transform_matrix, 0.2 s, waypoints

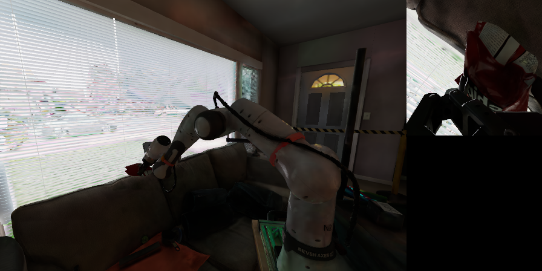R 769 -457 510, 63 -43 -64, 8 86 -50, 78. Camera 231 461 894, 15 -97 -17, -99 -15 -1
matrix: -0.770 0.076 0.634 0.769 -0.269 0.862 -0.430 -0.457 -0.579 -0.501 -0.643 0.510; gripper: 0.078

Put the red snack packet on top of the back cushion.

matrix: -0.724 0.048 0.688 0.806 -0.338 0.845 -0.415 -0.471 -0.601 -0.533 -0.595 0.510
